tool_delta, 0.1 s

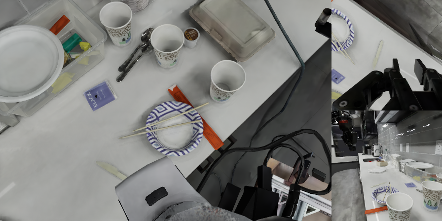R -6 489 -21, -13 99 8, -23 5 -97, 30. Camera 768, 0 95 33, 100 0 0

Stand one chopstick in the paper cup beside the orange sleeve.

R506460528499495490490
